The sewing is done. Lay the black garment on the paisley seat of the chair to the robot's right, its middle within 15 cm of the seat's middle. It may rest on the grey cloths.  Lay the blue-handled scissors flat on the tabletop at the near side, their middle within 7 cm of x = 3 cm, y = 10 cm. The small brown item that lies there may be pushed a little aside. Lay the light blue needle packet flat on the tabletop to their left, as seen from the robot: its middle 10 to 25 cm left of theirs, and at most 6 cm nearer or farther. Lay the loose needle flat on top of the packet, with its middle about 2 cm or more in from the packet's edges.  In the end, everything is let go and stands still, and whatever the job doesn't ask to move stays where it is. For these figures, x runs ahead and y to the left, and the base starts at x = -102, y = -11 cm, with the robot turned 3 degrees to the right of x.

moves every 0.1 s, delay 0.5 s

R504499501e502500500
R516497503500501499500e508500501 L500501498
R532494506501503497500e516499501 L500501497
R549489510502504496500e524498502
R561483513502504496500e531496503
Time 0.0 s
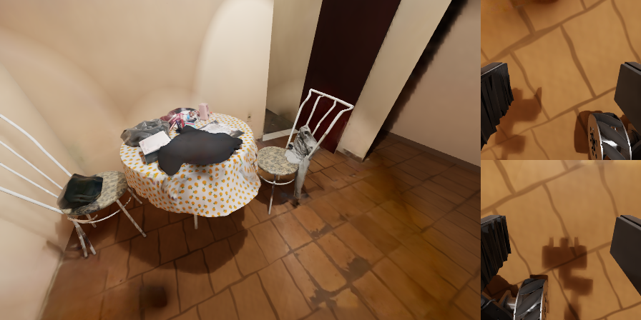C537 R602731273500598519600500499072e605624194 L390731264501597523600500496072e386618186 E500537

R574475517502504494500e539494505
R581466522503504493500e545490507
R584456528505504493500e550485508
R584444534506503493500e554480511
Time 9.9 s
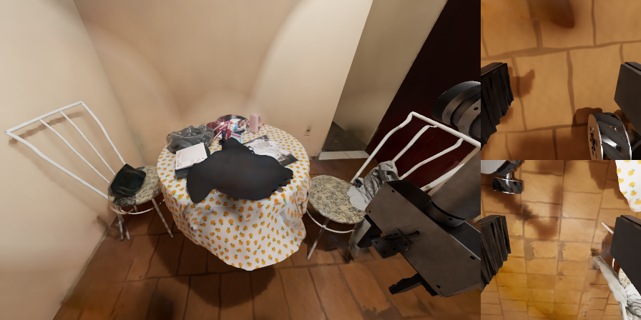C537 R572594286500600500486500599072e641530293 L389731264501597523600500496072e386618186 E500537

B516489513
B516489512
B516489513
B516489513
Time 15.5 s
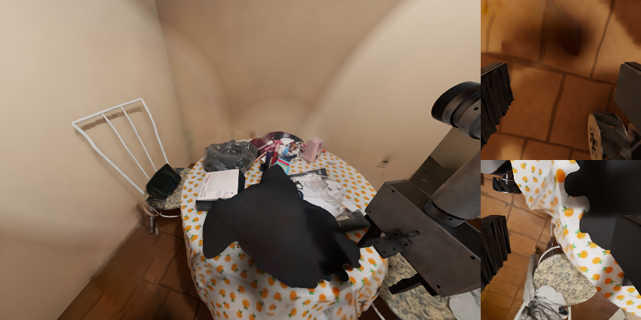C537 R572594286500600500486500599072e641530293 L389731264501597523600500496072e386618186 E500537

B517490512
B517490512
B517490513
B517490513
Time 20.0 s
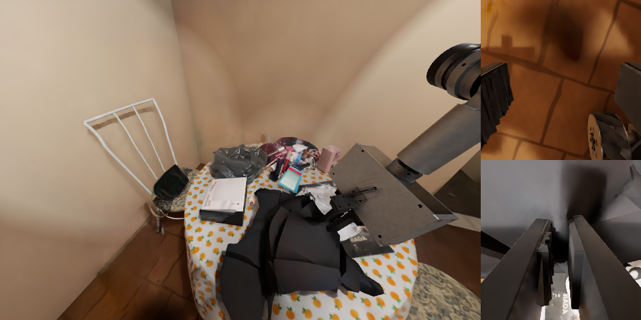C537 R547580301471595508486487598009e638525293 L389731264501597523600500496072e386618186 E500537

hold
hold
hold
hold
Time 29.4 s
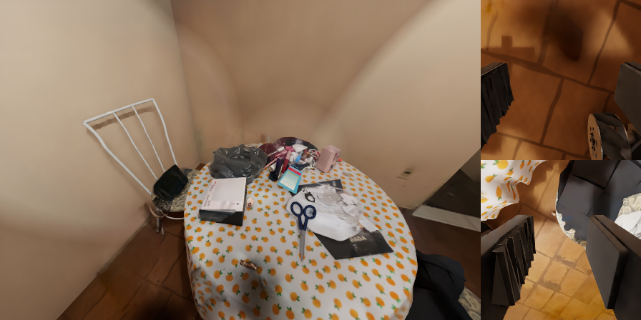C537 R644603284502600507599497514037e677569236 L390731264501597523600500496072e386618186 E500537

R443501523498509499506
R445501522498509499506
R443501522498509500500
R441501523498509501500e448475541
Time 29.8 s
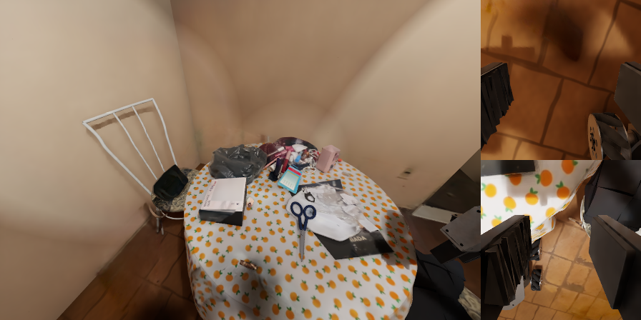C537 R619603295501600505600499500041e675548256 L389731264501597523600500496072e386618186 E500537

R442504523498509501505e446482536
R443507523499509500505
R450514519499505500500
R458518515
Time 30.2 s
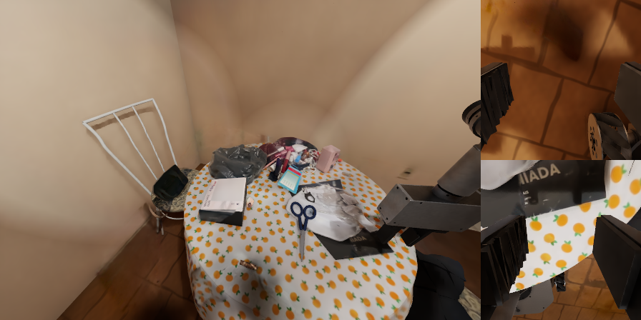C537 R595603306501600502599499485047e659531277 L389731264501597523600500496072e386618186 E500537

R463522513
R465525513
R473523510
R480518507
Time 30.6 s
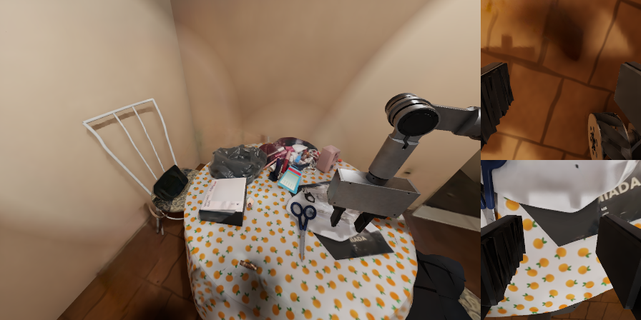C537 R571605316500600500596500472051e638525293 L389731264501597523600500496072e386618186 E500537

R490510504
R498502500
hold
hold
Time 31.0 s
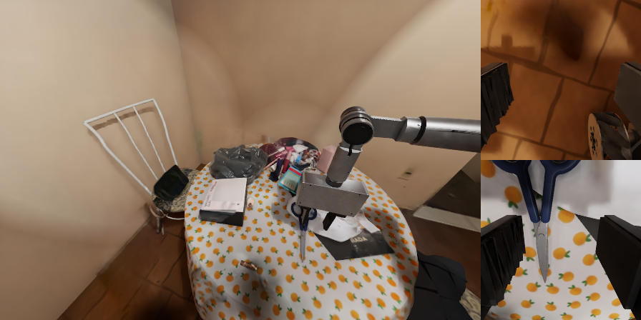C537 R556614323500600500596500471051e623528300 L389731264501597523600500496072e386618186 E500537

R501509500500501500493
R503519500500501500493
R502519499
R501515499
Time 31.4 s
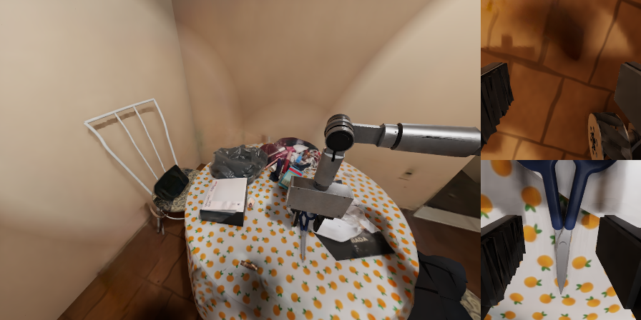C537 R552618324500600500596500472051e617531302 L389731264501597523600500496072e386618186 E500537

R501511500
R501507499
R500503499
hold
hold
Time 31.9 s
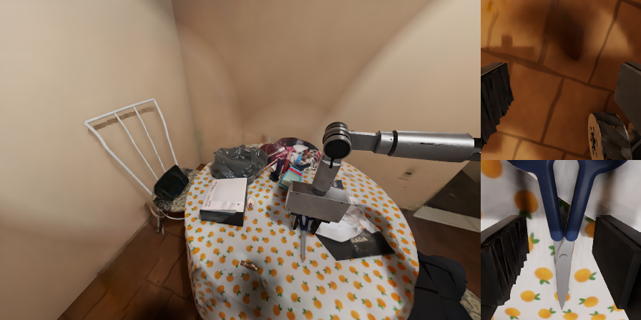C537 R552624324499600500596501471046e618533303 L389731264501597523600500496072e386618186 E500537

hold
R500501500500500500460
R500501500500500499460
R501501500500499500473
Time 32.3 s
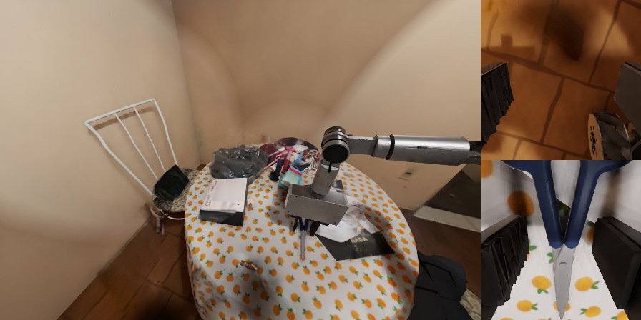C537 R552626324499600500596501471046e617534303 L389731264501597523600500496072e386618186 E500537

R500499499500499500473
R500500500500500500473
R499485499
R498471498
R483470485499503501490
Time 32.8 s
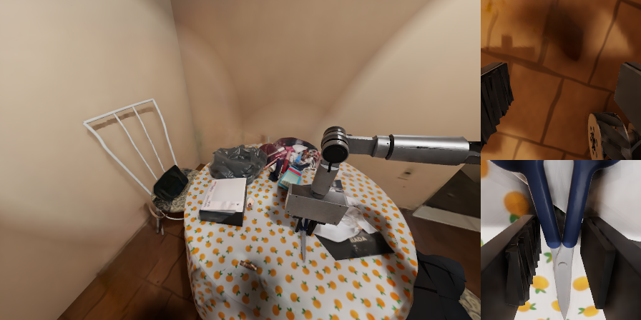C537 R552626324500600500596500471028e617534303 L389731264501597523600500496072e386618186 E500537

R470476471498505501490
R460488461497506501490
R455499456496507501490
R454503455496507501490
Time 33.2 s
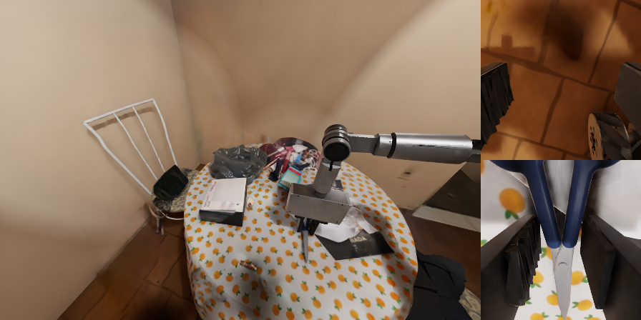C537 R553623324501600500596499471028e617533303 L389731264501597523600500496072e386618186 E500537

R456502456497507502490
R468511467498504501490
R480521479499502500490
R491523489
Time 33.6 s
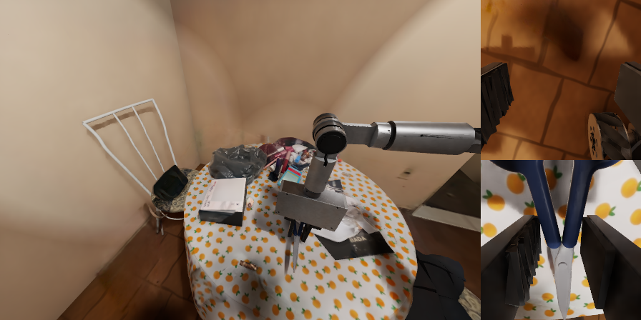C537 R539614311499600496592500462028e609528303 L389731264501597523600500496072e386618186 E500537

R497521495
R499516499
R500513499
R500507499
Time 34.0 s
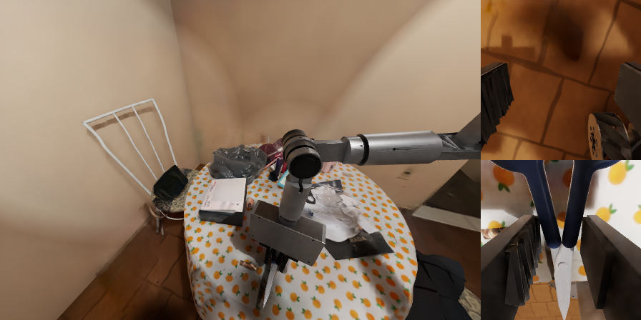C537 R522618296496600493589500454028e595530304 L389731264501597523600500496072e386618186 E500537

hold
hold
hold
R500500500500500500515
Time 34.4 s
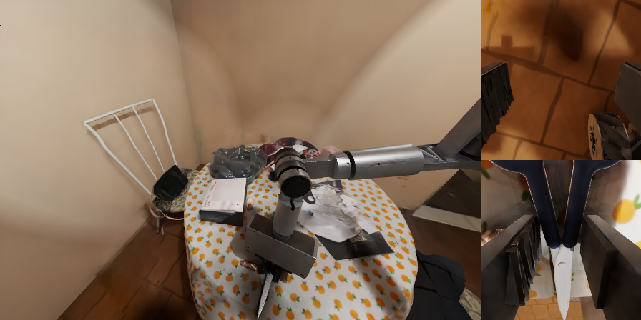C537 R521625294496600492589500454028e592534304 L389731264501597523600500496072e386618186 E500537

R500500500500500500515
R500500500500500500508
hold
hold
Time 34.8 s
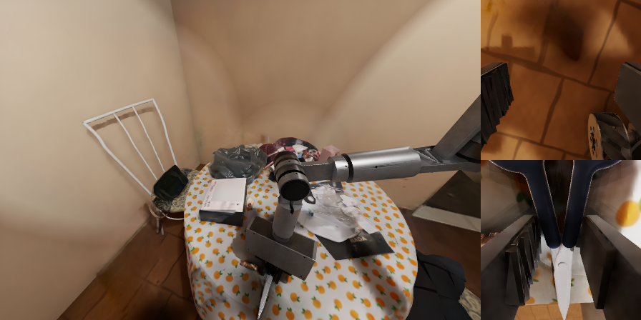C537 R521627294496600492589500454028e592534305 L389731264501597523600500496072e386618186 E500537

hold
R500485501
R500470501
R505462514502500501500
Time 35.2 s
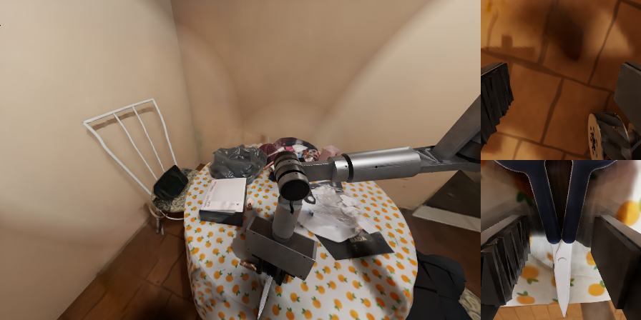C537 R521627294496600492589500453044e592534304 L389731264501597523600500496072e386618186 E500537

R512460526504501501500
R519472543507502501506
R525485555509502501506
R529490559510503500507
R529491559510503500505
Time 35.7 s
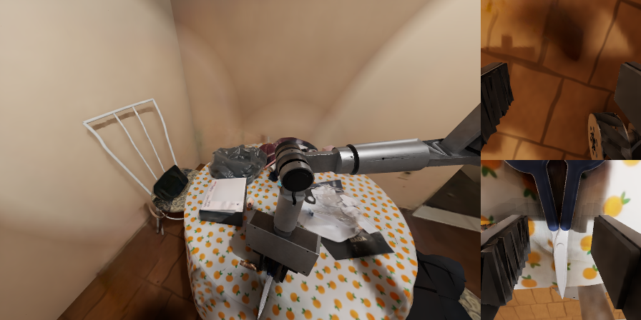C537 R522619295497600493589499454044e594531304 L389731264501597523600500496072e386618186 E500537

R529491558509503501506
R529491558509503501505
R529492558510503500506
R529492558510502500505
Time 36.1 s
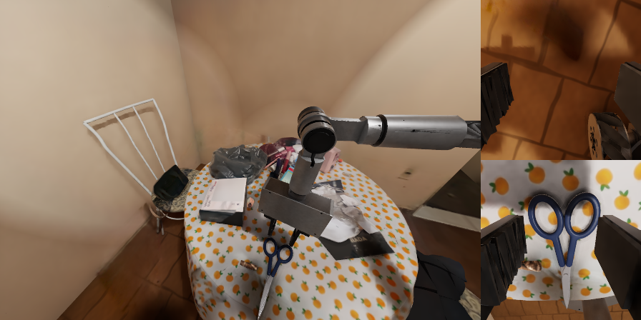C537 R531609313496600504588506452051e603525302 L389731264501597523600500496072e386618186 E500537

R529492558509502501507
R529493558509503501506
R526500555509503500505
R523506551508503500500
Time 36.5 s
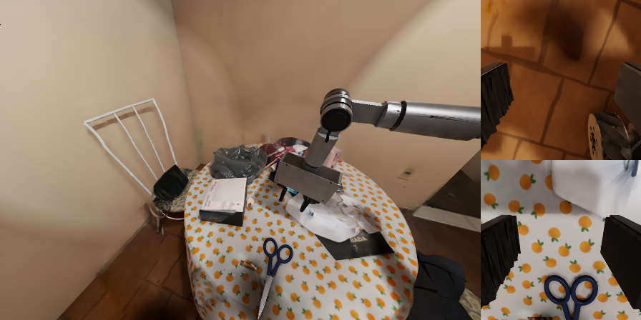C537 R543605338496598518586513450060e612524301 L389731264501597523600500496072e386618186 E500537

R516512542504501500500
R513516537
R510520534
R508523532
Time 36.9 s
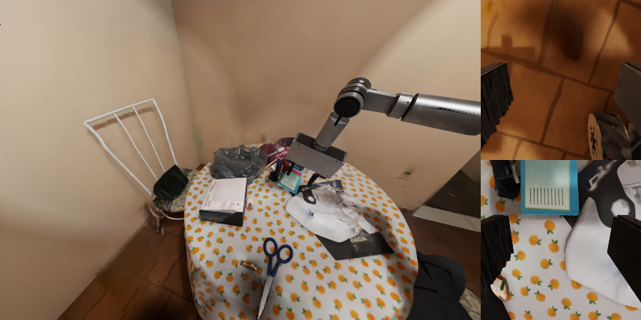C537 R555601363496594533584521450070e618525301 L389731264501597523600500496072e386618186 E500537

R506522526
R504519521
R501510511
R501503502
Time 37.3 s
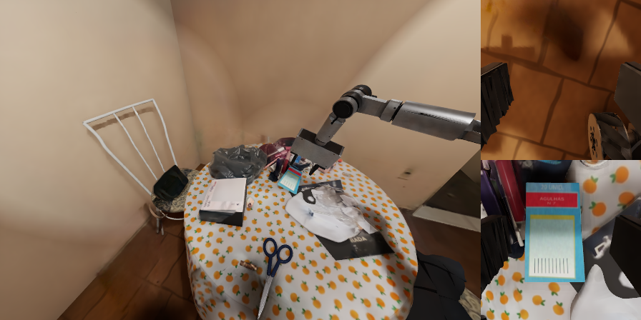C537 R564606382497592538583523450072e615531303 L389731264501597523600500496072e386618186 E500537

hold
hold
hold
hold
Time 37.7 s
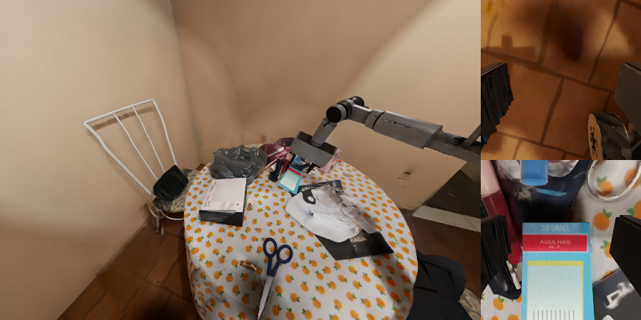C537 R566614392497593538583523450072e608537305 L389731264501597523600500496072e386618186 E500537

R498505503503500499500
R496510506506500497500
R497512505504500497500
R498511502
R498510502
R498511502
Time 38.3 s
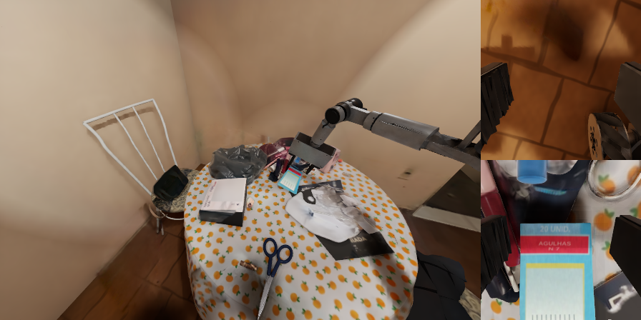C537 R566615393497592539583524450072e608538305 L389731264501597523600500496072e386618186 E500537

R499507501
R500502500
hold
hold
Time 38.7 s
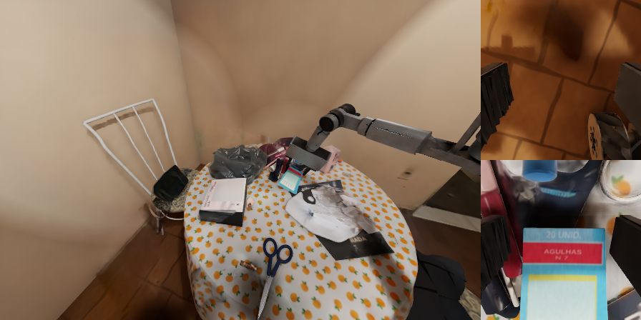C537 R564619395499590543584524451072e606540306 L389731264501597523600500496072e386618186 E500537

R500500500500500500460
R500500500500500500460
R499500500500500500460
R499500500500500500460
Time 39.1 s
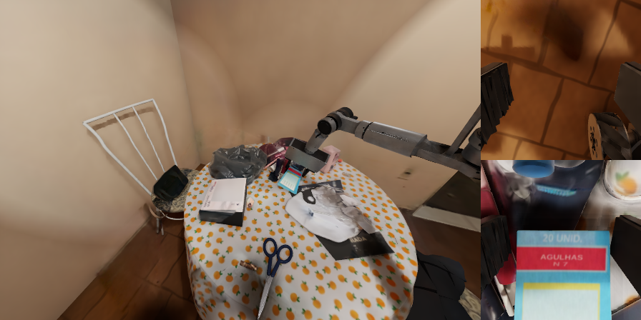C537 R564621395499590543584524451072e605541306 L389731264501597523600500496072e386618186 E500537

R500500500500500500460
R501487497
R501473494
R496463487
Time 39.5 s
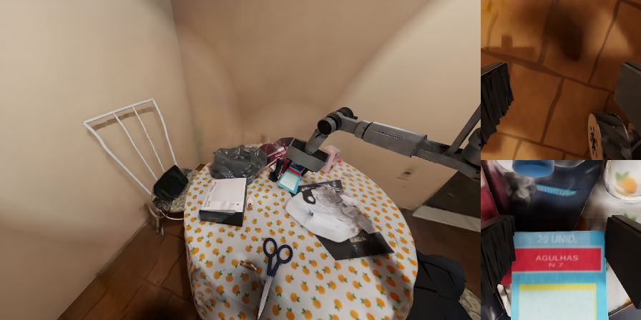C537 R564621395499590543584524451061e606541306 L389731264501597523600500496072e386618186 E500537

R492459479500501500490
R480471466498503499490
R470487456496504498490
R464496450496504497490
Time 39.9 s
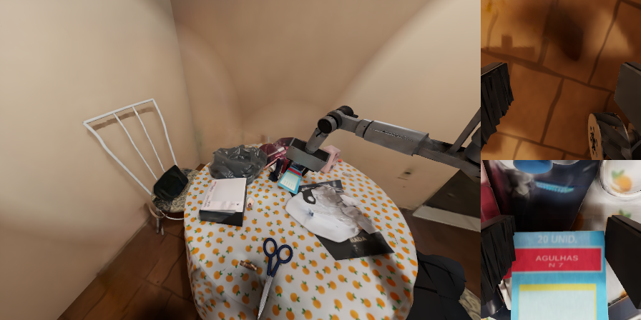C537 R564618394500591542584523451061e606539306 L389731264501597523600500496072e386618186 E500537

R464499451497504497490
R463500450497503497490
R464500451496504498490
R463501450496504498490
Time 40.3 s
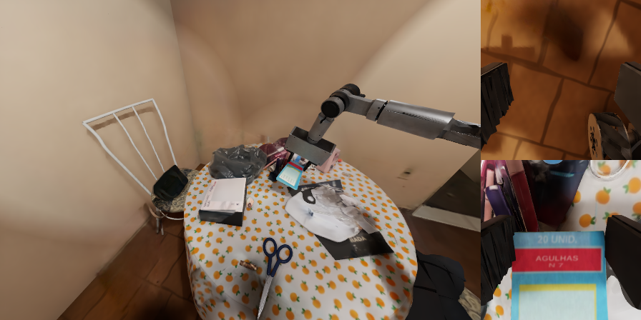C537 R558605382502592540582522447061e608530304 L389731264501597523600500496072e386618186 E500537

R463501450497504497490
R463501449497504497490
R464501450496504498490
R463502450496504498490
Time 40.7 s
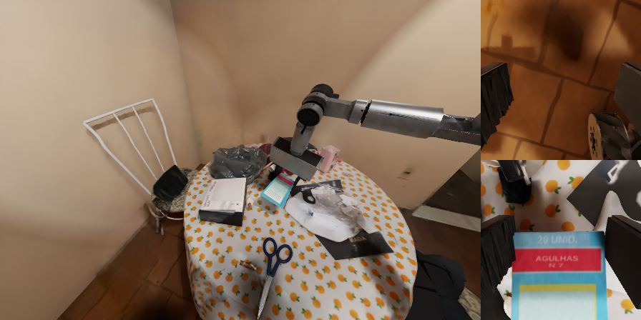C537 R543605361509594534579515440061e598525302 L389731264501597523600500496072e386618186 E500537

R462503451496504498490
R465511463497503498490
R469518475
R473524485
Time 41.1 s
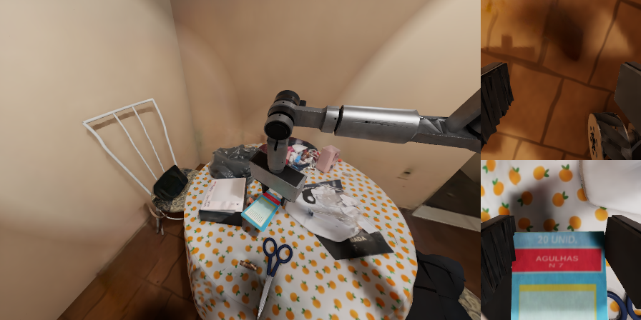C537 R528605340515595528574508434061e584524300 L389731264501597523600500496072e386618186 E500537

R474527491
R480526495
R483525495
R491521497e489521497
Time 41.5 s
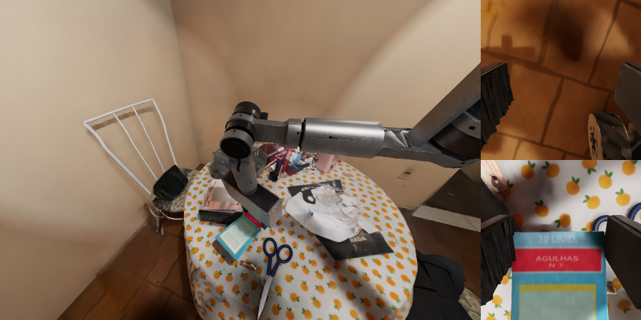C537 R512608322518596523571504429061e568526295 L389731264501597523600500496072e386618186 E500537

R497517499e496518501
R499512499
R499508499
R500504500
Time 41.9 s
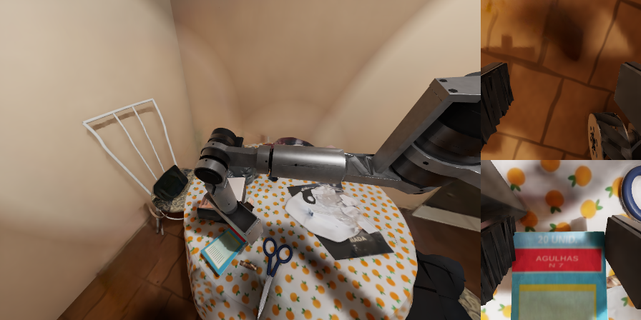C537 R502619319518596523570504429061e558534292 L389731264501597523600500496072e386618186 E500537

hold
hold
hold
R500500500500500500514
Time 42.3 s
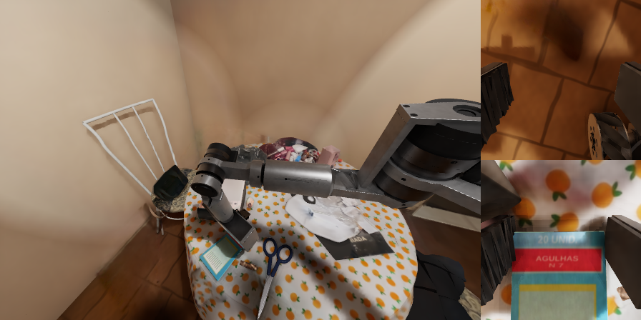C537 R501625319519596523571503429061e555540291 L389731264501597523600500496072e386618186 E500537

R500500500499500500511
R500500500500500500505
hold
hold
hold
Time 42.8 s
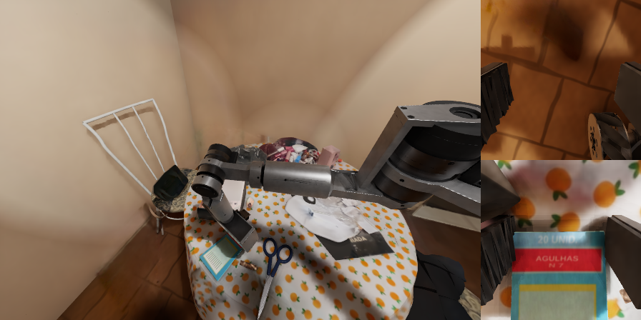C537 R501625319518596523571503429064e555540292 L389731264501597523600500496072e386618186 E500537

hold
R500485498
R500470495
R503458494
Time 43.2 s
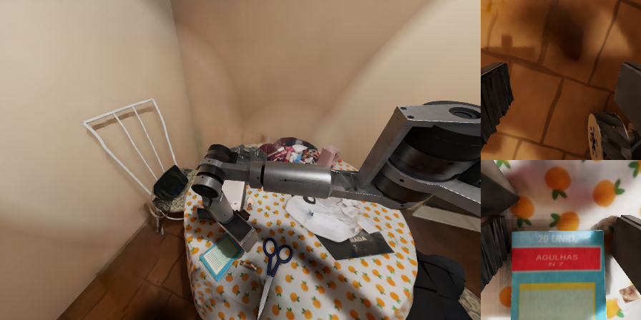C537 R501626319518596523571503429073e555540292 L389731264501597523600500496072e386618186 E500537

R508451494
R529462497498497501495
R549477500496494502495
R561489504496493502494
R564496505496493503495
R566500505495493502494e577501516
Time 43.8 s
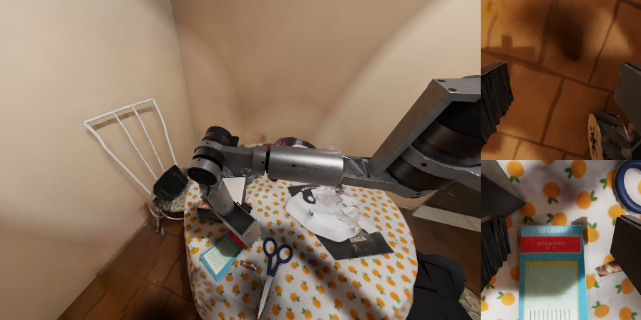C537 R503613316519596522571503429073e559533292 L389731264501597523600500496072e386618186 E500537

R567500505495493502495e575504508
R565500504495493503494
R565500504496493502494
R564500504496493502493
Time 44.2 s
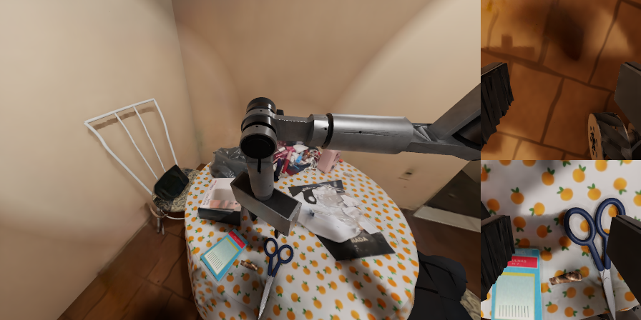C537 R523604316514597519577501436066e582525299 L389731264501597523600500496072e386618186 E500537

R566500503495493503495
R566500503495494503494
R565500503496494502495
R565500503496494502494
